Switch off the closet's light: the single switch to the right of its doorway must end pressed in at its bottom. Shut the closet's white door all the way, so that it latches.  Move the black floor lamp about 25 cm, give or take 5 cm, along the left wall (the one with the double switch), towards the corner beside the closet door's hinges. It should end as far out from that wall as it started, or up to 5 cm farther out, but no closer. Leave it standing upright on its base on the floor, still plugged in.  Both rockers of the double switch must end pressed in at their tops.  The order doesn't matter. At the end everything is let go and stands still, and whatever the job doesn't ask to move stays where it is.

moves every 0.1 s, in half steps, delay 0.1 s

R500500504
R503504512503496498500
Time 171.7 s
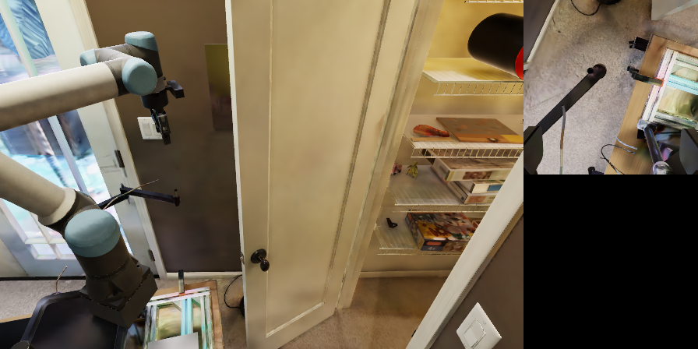C535 R419613462500600502547501412085

R505508527507492496500
R506514543509486492500
R504518556511484491500
R503524569514480489500
R499526578516476488500
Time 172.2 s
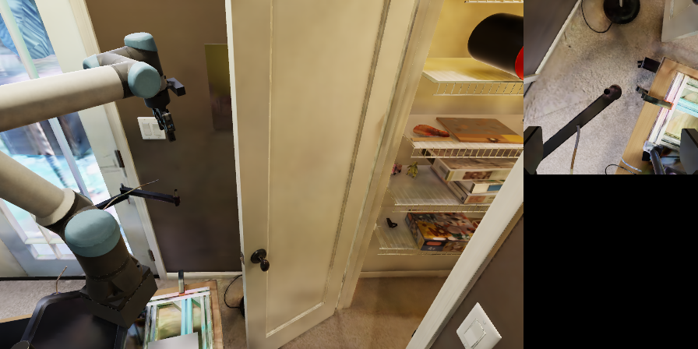C535 R420614471506599509555504416085

R492528590519472486500
R484528595521470485500
R477528599524468485500
R466528601525466484500
R456526600525464484500
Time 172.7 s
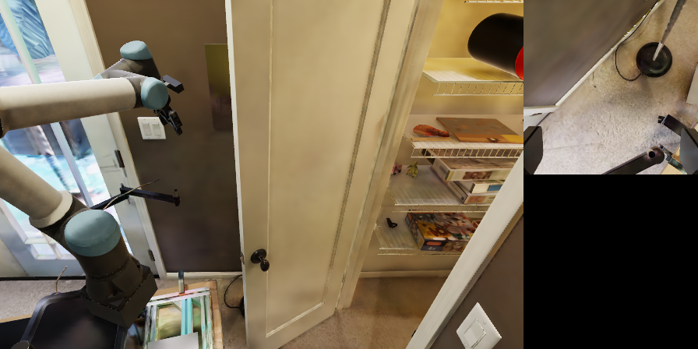C535 R418619492514595528572510432085

R443526599526464481500
R433522593526464481500
R424520587529464482500
R418516577528464485500
R412514566528464485500
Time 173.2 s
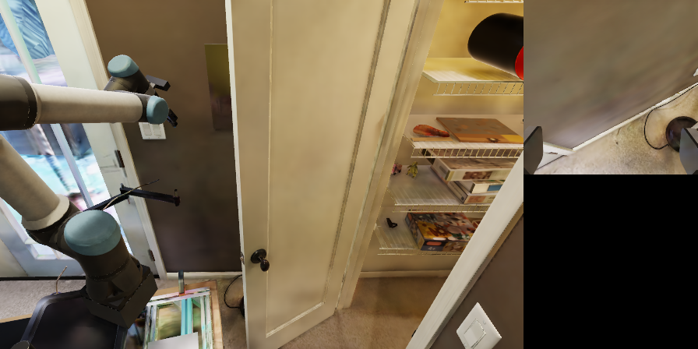C535 R405622514516583553590511457085

R407512555528466485500
R405510545527468486500
R406508535525470487500
R410506525523472488500
R416506517521476489500
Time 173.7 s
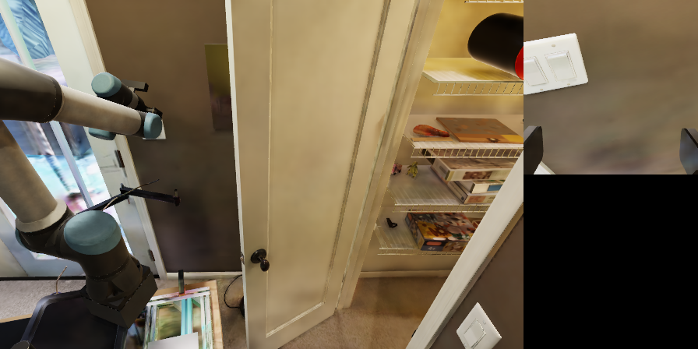C535 R385622525508568573598506483085

R424506510520478490500
R434506503516482492500
R445506499513484494500
R458506498508488495500
R475506497505492497500
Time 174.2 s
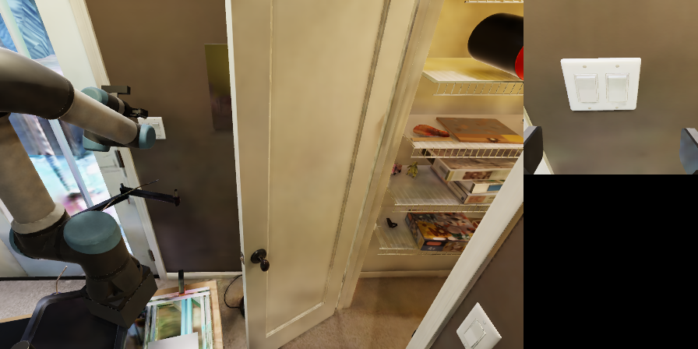C535 R370621528501556583600501498085

R489508497
R496508498
R498508497
R498508497
R498508497
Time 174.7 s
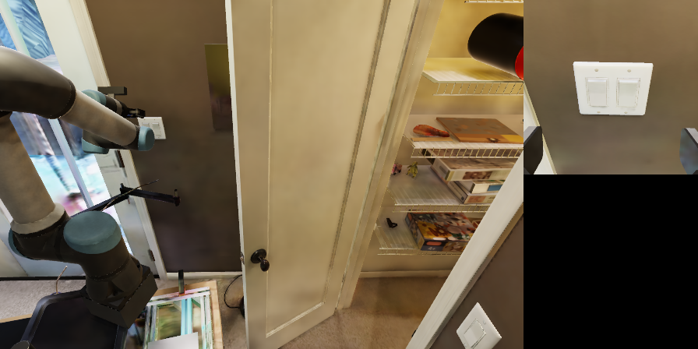C535 R368621528500554584600500501085

R499504498
hold
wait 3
R502508518
R501532563496500500500
R502568621491502501500
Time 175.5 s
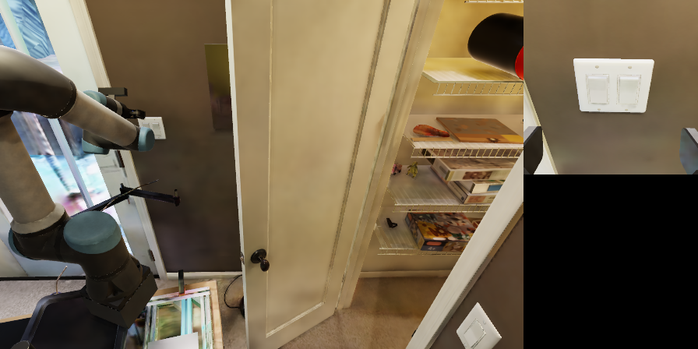C535 R368623529499555584600500501085

R501606662488502500500
R499632665490500499500
R494636642490500499500
R494602596493500500500
R497550544
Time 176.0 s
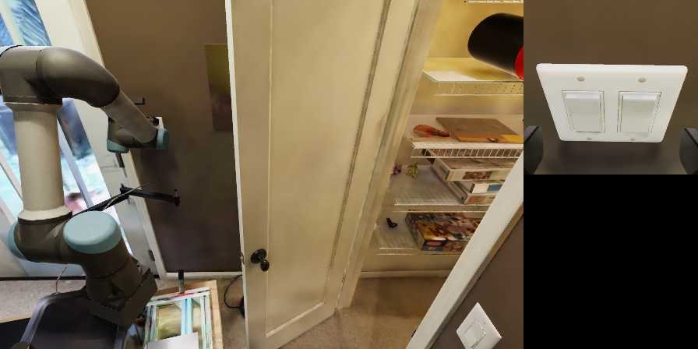C535 R368648561500561579600500500085

R500512512
hold
hold
hold
R499498503500500500460
R500498504500500500460
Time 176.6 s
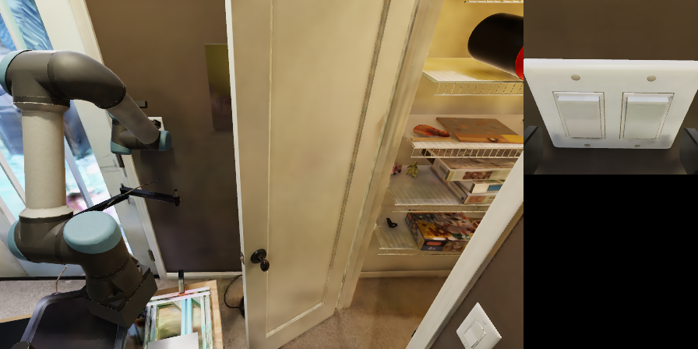C535 R367652564500562578600500500084

R500498507500500500460
R500498507500500500472
R501500506500500500488
R500502504
R500502504
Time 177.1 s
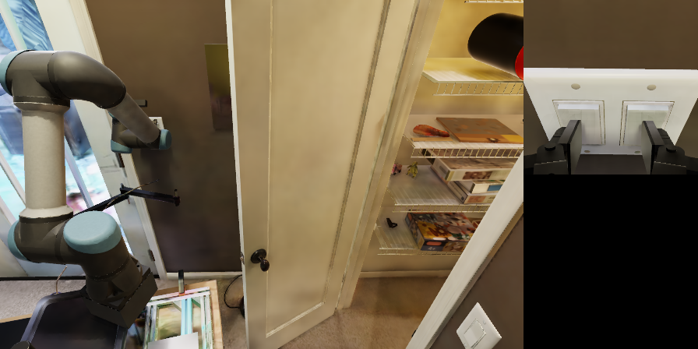C535 R367651565500562579600500500039

R501502506
R500502504
R500504504
R501504502
R501504502
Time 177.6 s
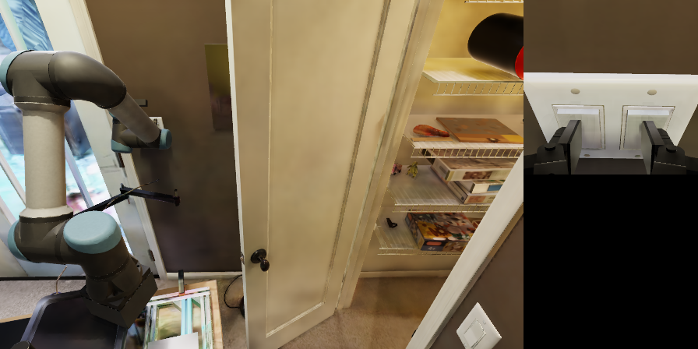C535 R367651566500562579600500500039

R501504502
R499504503
R500502504
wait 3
R501502502
R500500504
R501500502
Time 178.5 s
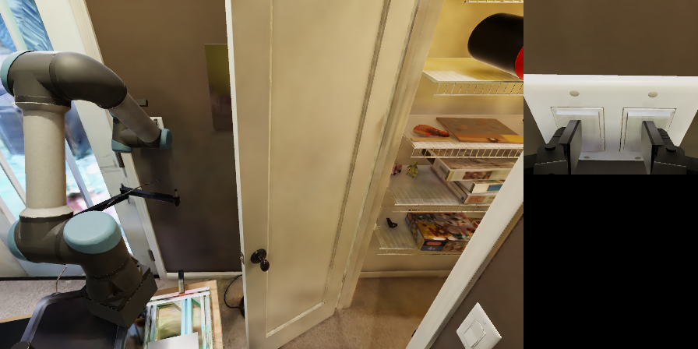C535 R367651567500562579600500500039

hold
hold
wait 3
R513494494500506500500
R545480477497522502500
R591458446492544505500
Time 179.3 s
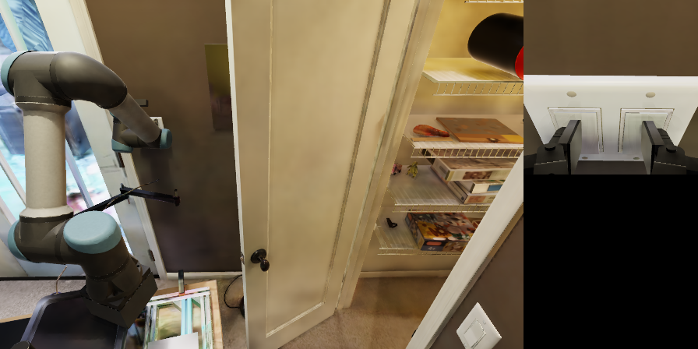C535 R369651566502562578600500498039

R633436408488564507500
R662422371490580506500
R674414336492590503500
R671410309496596498500
R655410295501592494500
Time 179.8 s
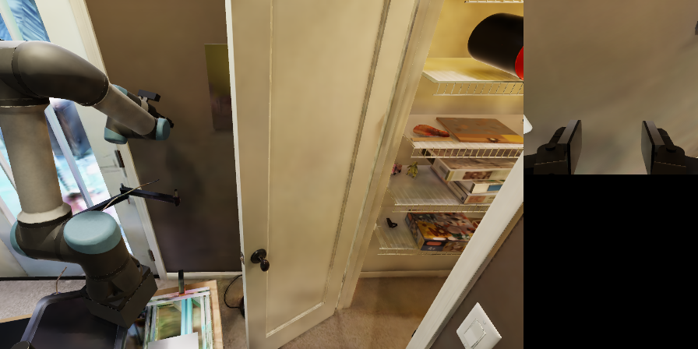C535 R400637541539568562584502445039

R632418296505586490500
R605428313507572489500
R575444348507556489500
R545464402505534492500
R519484455502516496500
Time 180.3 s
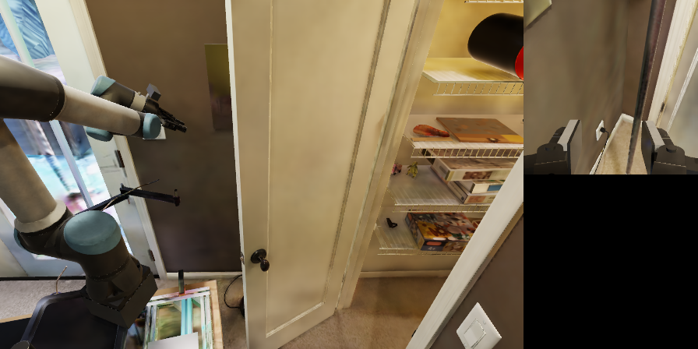C535 R426621501571563531540500409039

R504496488
hold
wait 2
R518504491500508500500
R572514472500530500500
R639530440498558501500
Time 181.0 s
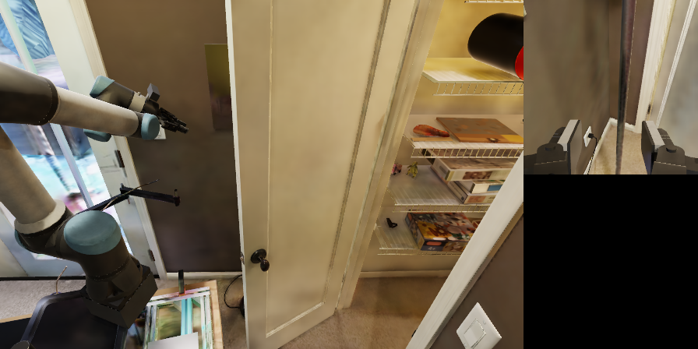C535 R429620496574562526533500406039

R696540402500582500500
R717546368499594498500
R713544342499598494500
R685538336497590492500
R642528353496574490500
